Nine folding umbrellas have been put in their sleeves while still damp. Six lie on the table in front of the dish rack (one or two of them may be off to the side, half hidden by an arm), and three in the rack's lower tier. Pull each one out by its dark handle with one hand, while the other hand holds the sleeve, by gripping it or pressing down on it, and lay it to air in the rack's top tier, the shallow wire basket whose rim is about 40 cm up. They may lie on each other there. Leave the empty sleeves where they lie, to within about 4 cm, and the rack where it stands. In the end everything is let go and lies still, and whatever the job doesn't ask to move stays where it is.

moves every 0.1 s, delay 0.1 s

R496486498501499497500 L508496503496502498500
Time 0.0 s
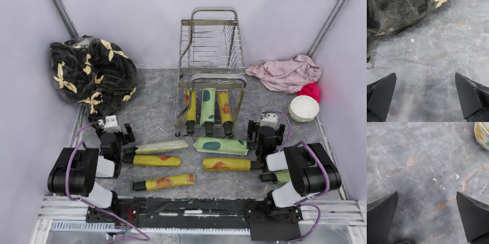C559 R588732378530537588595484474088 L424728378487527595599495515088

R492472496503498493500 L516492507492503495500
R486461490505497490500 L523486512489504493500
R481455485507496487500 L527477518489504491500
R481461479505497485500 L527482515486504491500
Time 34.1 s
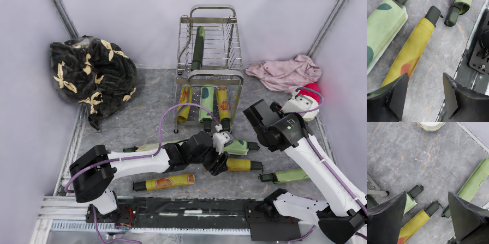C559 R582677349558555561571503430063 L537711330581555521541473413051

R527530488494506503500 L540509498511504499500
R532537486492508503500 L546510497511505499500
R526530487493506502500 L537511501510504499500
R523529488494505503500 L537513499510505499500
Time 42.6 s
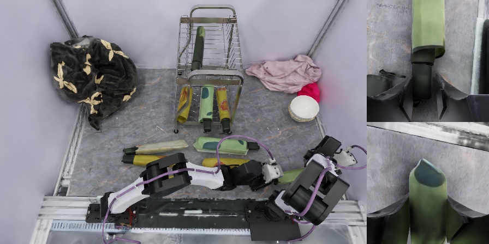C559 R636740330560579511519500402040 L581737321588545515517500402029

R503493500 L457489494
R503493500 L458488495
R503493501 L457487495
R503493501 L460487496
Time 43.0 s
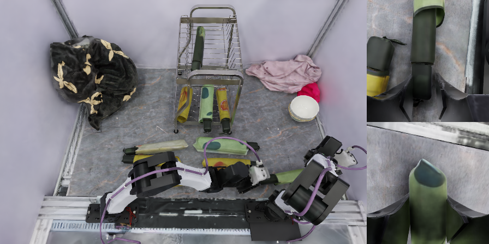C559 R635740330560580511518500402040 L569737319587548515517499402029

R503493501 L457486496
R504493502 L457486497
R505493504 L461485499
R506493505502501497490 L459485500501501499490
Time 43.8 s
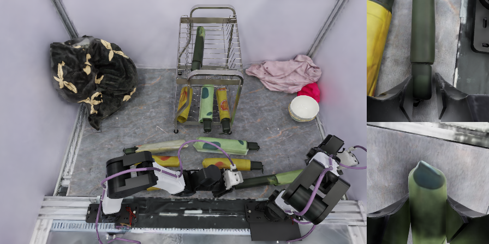C559 R635738329558581509516499401040 L545737315585551513516499401029

R503499502 L471482502501501496490
R503499501 L474482502501501496490
L483481502501501496490
L487481502501501495490
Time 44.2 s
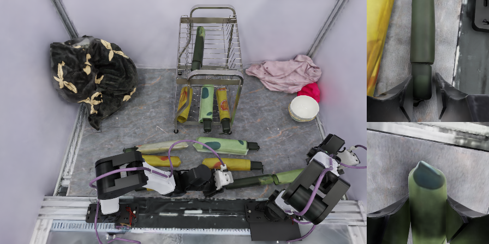C559 R636738330559580509516499401040 L536737314585552513515499401029

L489481502501501495490
L488481502501501495490
R499502499 L489480501501501495490
R498502499 L489480501501501495490
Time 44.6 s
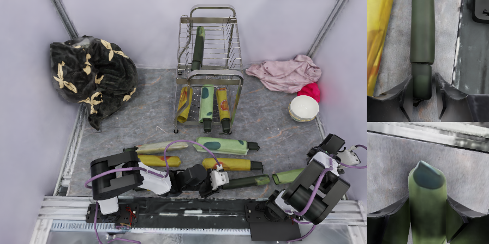C559 R637737330559580509516500401040 L533737314585552512515499401029

R498502499 L490480501501501495490
R498502498 L491481502501501495490
R498502498 L495480502501501495490
R498503498 L498480502501501494490
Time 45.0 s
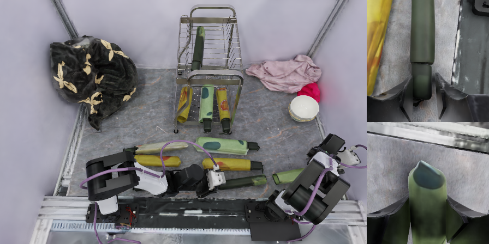C559 R637737330560580509515500401040 L530737314584552512515499401029

R498503498 L499480502501501494490
R498502498 L500480502501501494490
R497503498 L500480502501501494490
R497503498 L501480502501501494490
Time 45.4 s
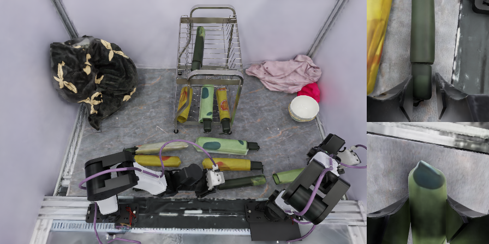C559 R637737330560579509515500401040 L529737314584553512514499401029

R497502499 L504481501502501494490
R498502498 L507483501502501494490
R498503498 L510484501502501494490
R498502498 L511484502502500493490
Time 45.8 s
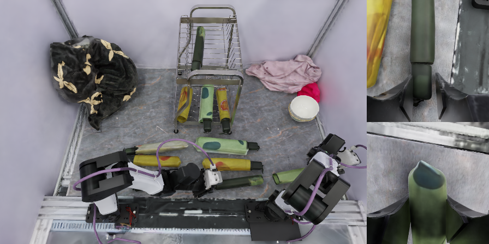C559 R637737330560579509515500401040 L526737314584554511514498401029

R497502499 L511485502502500493490
R498502499 L511485502502500493490
R498502498 L510485502502500494490
R498502499 L510486502502500494490
R498502499 L509487502502500494490
L508489502501500495490
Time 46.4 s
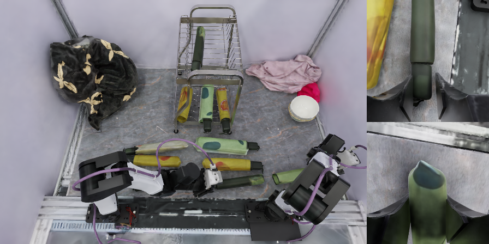C559 R637738330560580509515500401040 L527735314585552512514499401029

L506493501501500497490
L504496500
L502498500
L502499501
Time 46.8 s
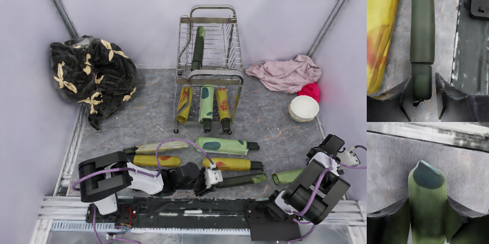C559 R637738330560580509515500401040 L529733315586549512514499401029

L502499501
L502499500
L502499501
L501499501
L501499501
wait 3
L499502500
L499502500
R500500500500499498490 L498509500
R500501500501498496490 L497516500499500502490
R501501500501498496524 L497516500499500502522
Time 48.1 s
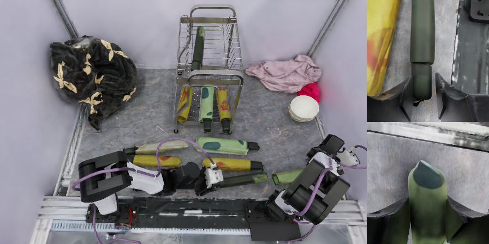C559 R636738330559580509515499401040 L529733315587548512514499401029

R503498501501499496524 L496516499499500502522
R506494503501499496523 L496515498499500503521
R506494503501499496500 L491522496498500507500
R505495503501499497500 L487529495497500510500
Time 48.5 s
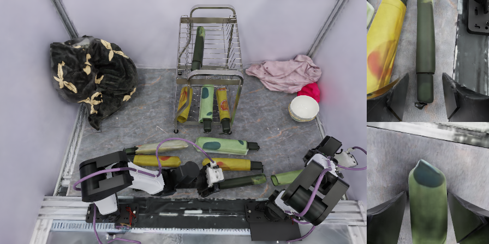C559 R635739329560580509516499401063 L532729316590541513514501401050

R505495503501499497500 L485531495497500511500
R504496502 L485531495497500511500
R500482501 L492527496497500509500
R496471500 L500518498498500507500
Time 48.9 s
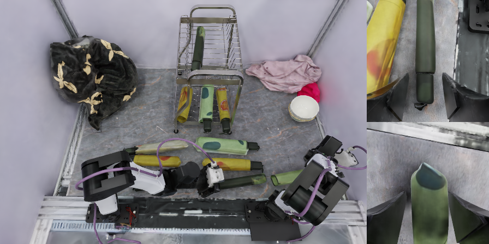C559 R636739330561578510517500401063 L532731316589544513514500401050

R494469499 L504510500499500504500
R495467500 L509502501
R495472499 L511498502
R493476497498502503500 L511499502
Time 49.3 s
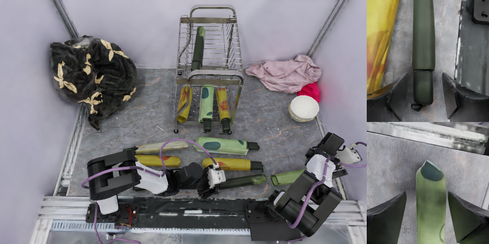C559 R635730330564576512518501402063 L532735316587548512514500401050

R493479497498502503500 L508501501
R494481497499503502500 L507501501
R496483498500503502500 L505501502
R497484499500503502500 L505500502
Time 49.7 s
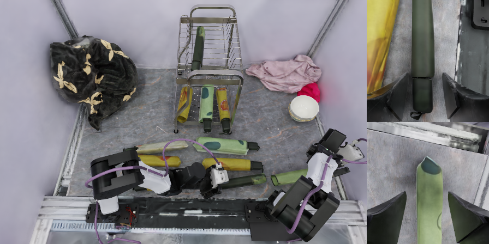C559 R634726329563577511519499402063 L535735316587547512513500401050

R498483500501503502500 L505501502
R498483501501503501500 L505501502
R498483501502503501500 L505501502
R498486501502503501500 L504500502
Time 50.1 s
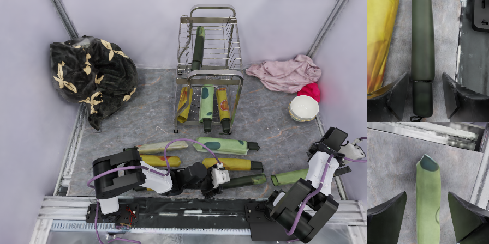C559 R633723329562578510519498402063 L536736316587548512513500401050

R499488501502503501500 L503499502
R500491501502503501500 L502499502
R500491502502502501500 L502499501
R501491503502502501500
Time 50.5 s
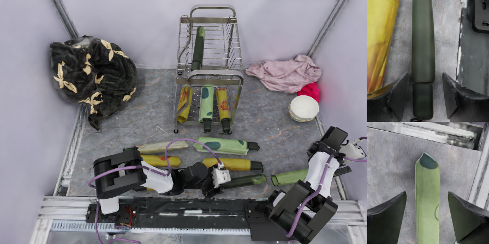C559 R632722328562578510519498402063 L536736316587548512514500401050

R501491503502502501500
R501492503
R500497501
hold
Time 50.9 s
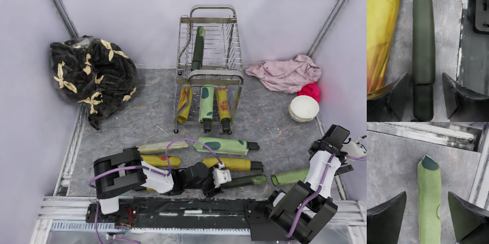C559 R633719329563577511517499402063 L537736316587548512514500401050

R499502499
hold
hold
hold
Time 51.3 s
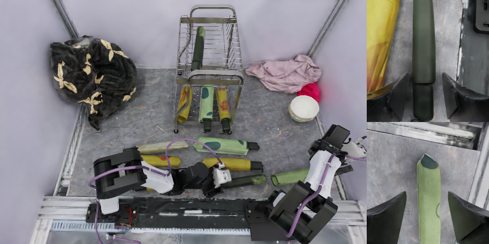C559 R632719329562578510517499401063 L537736316587548513514500401050

hold
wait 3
L499503500499500501500
L498506500
L497509499499500502500
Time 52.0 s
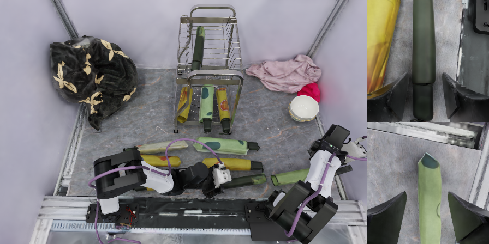C559 R632720329561578510517499402063 L537736316587548512514500401050

L496510498
L496509498499500502500
L495509499
L495509499500500503460
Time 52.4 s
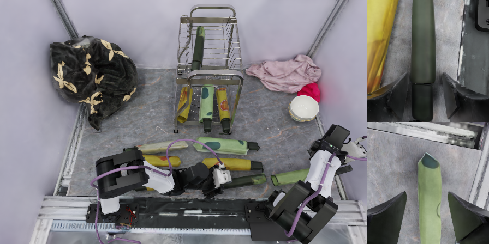C559 R632720329561578510517500402063 L536737316586549512515499401050

L495509499500500503460
L494509498500501503462
L494509499499501503466
L494509499500501503466
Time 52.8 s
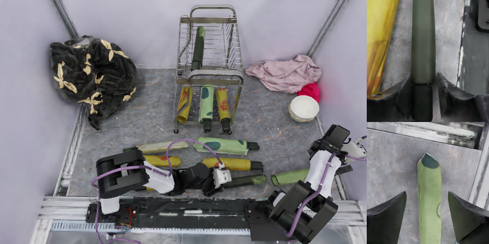C559 R632720329561578510517500402063 L537737316586549513515499401035

L494509498500501503466
L495509497500501503490
L494508497
L494508498
L494509499
L494508499
L494508499
L494508498
L494508498
L497493499500501499506
L500477501501501494500
L500459500502501488500
L501441499503501483500
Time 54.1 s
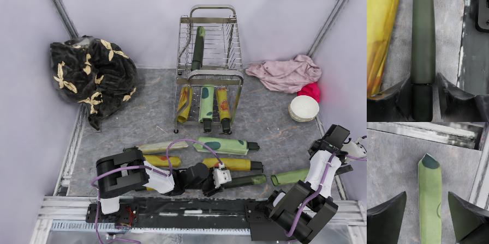C559 R632720329562578511517500402063 L536737316586549513515499401035

L502433498509505480500
L508426500514507478500
L512430501520511478500
L512437501524514480500
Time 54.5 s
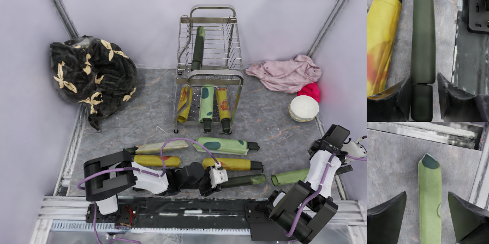C559 R632720329562578511517500402063 L534730315588545512513502401035

L510445500526516482500
L510447500527517483500
L511446501528518483500
L511444502529519483500
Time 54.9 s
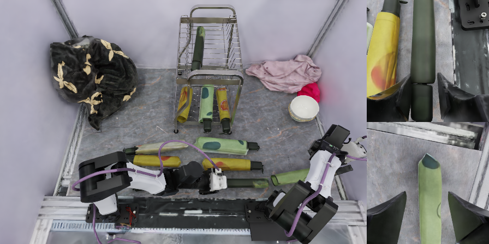C559 R632720329562578511517500402063 L534727314590542507499519402035

L511445503529519484500
L510447503529518485500
L510451503522514486500
L510453503516510485500
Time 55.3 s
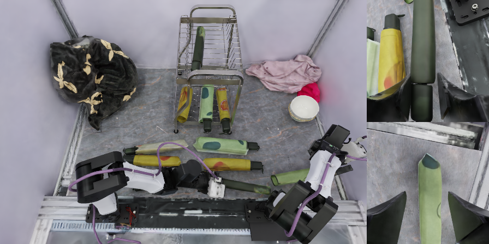C559 R632720329562578511517500402063 L534724314591541500483538409035

L511453504511506484500
L512451505508504484500
L512451504507503483500
L512451504506503483500
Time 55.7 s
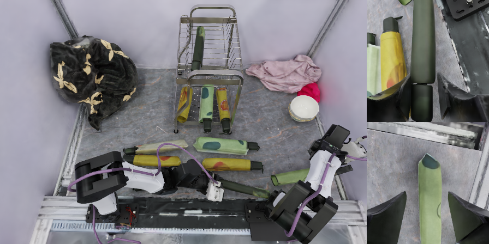C559 R632720329562578511517500402063 L534724314591542498478543413035

L512454504505502484500
L511461503504502486500
L511470502503502489500
L509480500502502492500
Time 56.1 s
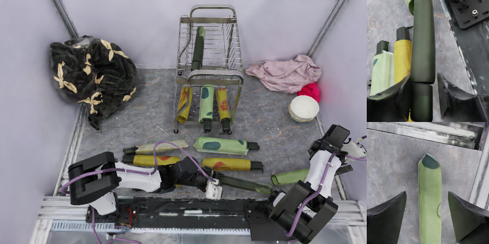C559 R632720329562578511517500402063 L535717315594535498481547414035

L508487499502501494500
L506490499501501496500
L505493499501501497500
L503497499
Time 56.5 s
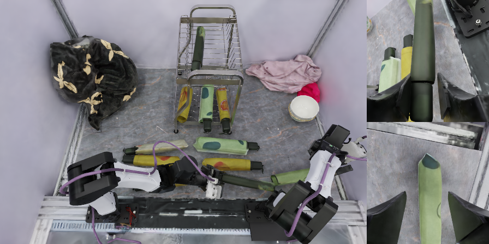C559 R632720329562578511517500402063 L536713316596530498482550415035

hold
L500503499
L500503499
L499504500
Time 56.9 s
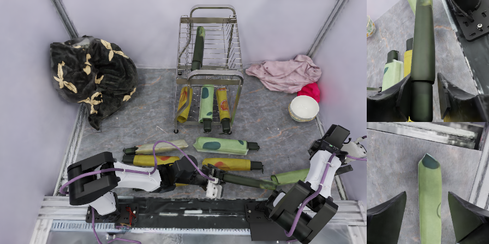C559 R632720329562578511517500402063 L537712315596528497483551416035

L499504500
L499504500
L499504499
L499504500
L499504500
L499504500
L499504499
L499504500
L499504501
L499504501
L499504500
L499504500
L499504500
L499504500
L499503500
L499503500
L499503500
L499503500
L500502500
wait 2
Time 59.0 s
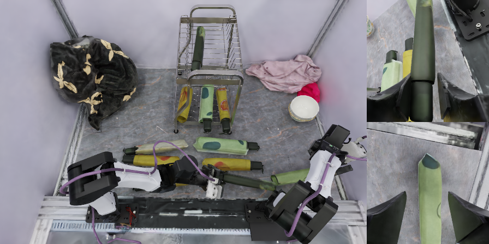C559 R632720329562578511517500402063 L537712315596528497482550415035

hold
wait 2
L500499501500499500507
hold
hold
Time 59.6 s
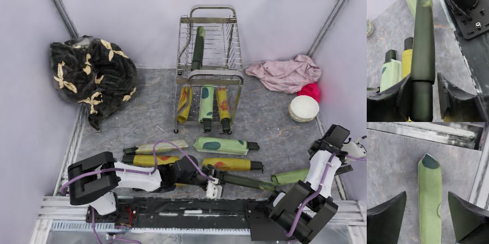C559 R632720329562578511517500402063 L537713315596529497482550415035

hold
L500499502
hold
hold
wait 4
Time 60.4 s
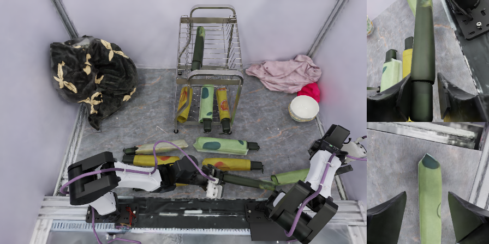C559 R632720329562578511517500402063 L537713316596529497482550415035

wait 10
L500499499504502500490
L500498500508505501490
L500496499515508501490
L500495499520511502490
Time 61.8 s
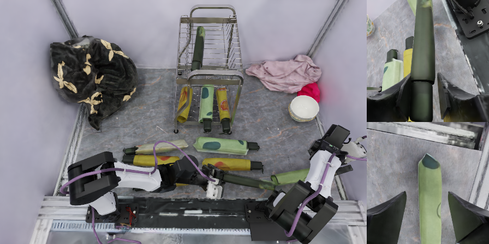C559 R632720329562578511517500402063 L537713316595530497481553417035

L499492496523514502490
L499489495525516503490
L498484494525517502490
L498480495526517502490
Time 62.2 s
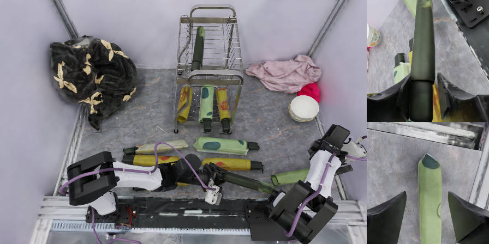C559 R632720329562578511517500402063 L537712316594535494471567432035

L498477495526517502490
L498475493525518502490
L498472492525519502490
L497469490525520502490
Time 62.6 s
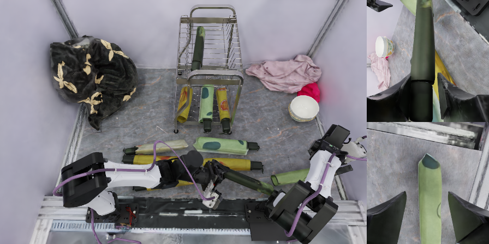C559 R632720329562578511517500402063 L538707318591540493462580454035

L494454497524516500490
L491440504523512497490
L491427509520505493490
L492421514518500490490
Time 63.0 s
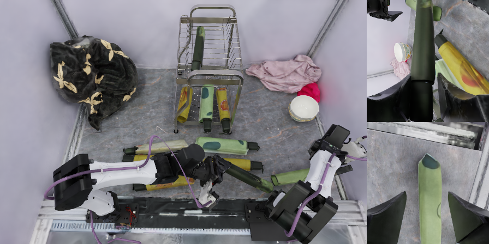C559 R632720329562578511517500402063 L537695319590543493457587477035

L492426519515494490490
L492434523513489491490
L492438527511485492490
L492437529511483491490
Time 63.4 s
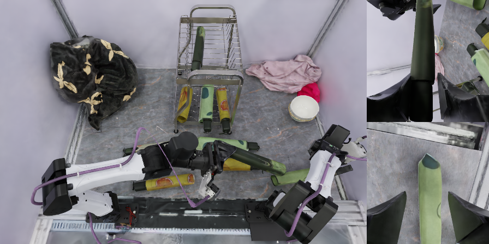C559 R632720329562578511517500402063 L537669323595530502470595490035

L492432530510482490490
L492428530510482488490
L491427531509481488490
L492430533509481489490
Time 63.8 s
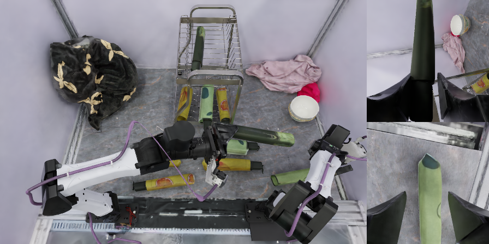C559 R632720329562578511517500402063 L536648331596518520483598496035

L491438539507480490490
L492446544506479492490
L488465548503479495490
L483478551501479498490
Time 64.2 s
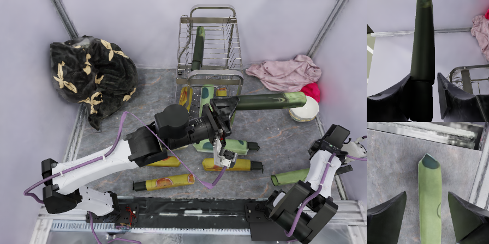C559 R632720329562578511517500402063 L534624340593501535498600502035

L480486550500480499490
L486495537500485500490
L485498536499486500490
L483501538498487500490
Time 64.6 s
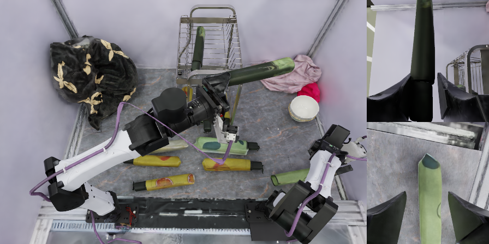C559 R632720329562578511517500402063 L529617352586498551500600503035

L480499545498485500490
L483499537498488499490
L482501537498487499490
L482504537497488499490
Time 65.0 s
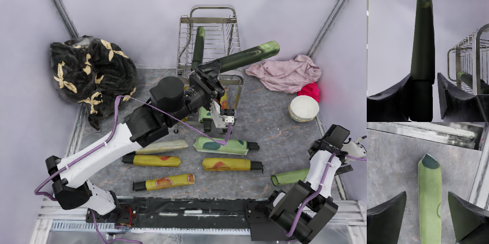C559 R632720329562578511517500402063 L523616363579498561500600503035

L479504543496487499490
L483504536496489499490
L481506537496489499490
L481507537496490500490
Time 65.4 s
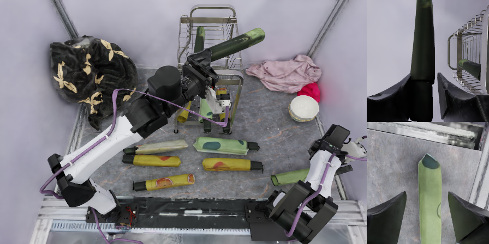C559 R632720329562578511517500402063 L517616373572499570499600501035

L479507542496489500490
L483506535497491499490
L483509535496491500490
L483510535496491500490
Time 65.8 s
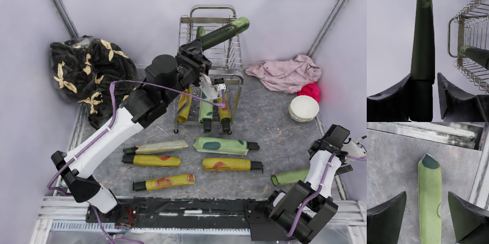C559 R632720329562578511517500402063 L511617384564501577499600500035

L480509541496489500490
L482508534497491499490
L482511535497491500490
L482513535497491500490
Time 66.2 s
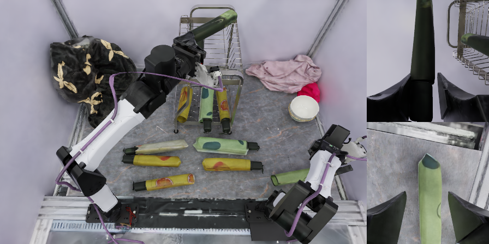C559 R632720329562578511517500402063 L505618394557503582498600497035

L479512540497490500490
L482511534497491500490
L483512531497492500490
L486512525498493500490
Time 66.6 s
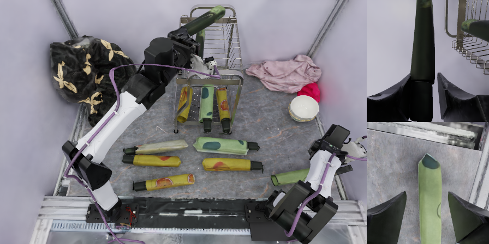C559 R632720329562578511517500402063 L500621404550506587496600495035

L487510523499494499490
L487509522499494499490
L489506519500495498490
L491504516500495498490
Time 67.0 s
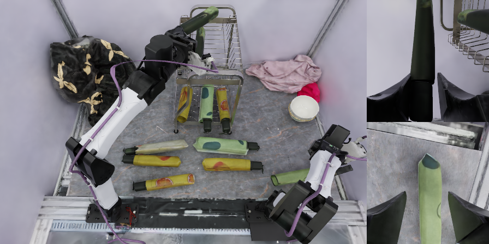C559 R632720329562578511517500402063 L497624409546509588495600493035

L492502514501496498490
L492501513501496498490
L491502514501496498490
L491502515501496498490
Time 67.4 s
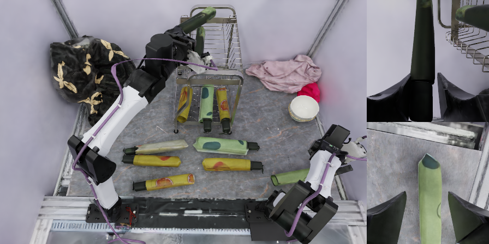C559 R632720329562578511517500402063 L496626412544510589494599492035

L491502515501496498490
L493500512502496498490
L494498509502497497490
L495497507502497497490
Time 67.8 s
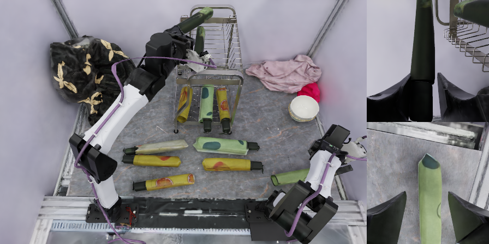C559 R632720329562578511517500402063 L495628414542511590494599491035

L495496506502497497490
L495496506502497497490
L495496506502497497490
L496496506502498497490
L497496505502498498490
L498497503
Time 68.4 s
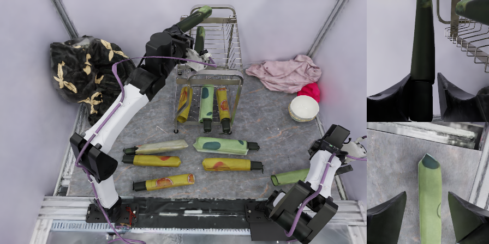C559 R632720329562578511517500402063 L494628415541510591495600492035

L499497501
L500498499
hold
hold
